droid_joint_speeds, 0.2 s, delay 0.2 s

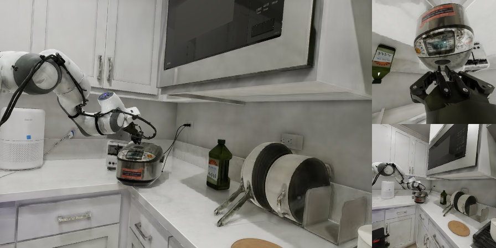R joints 12 15 14 -108 -18 172 14, 709 345 233, 69 32 -64, -42 91 0, 17. Camera 63 -697 391, 69 72 -4, 72 -69 8

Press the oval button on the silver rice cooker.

[0.09, 0.13, -0.09, 0.08, -0.08, 0.03, 0.06, 1.00]
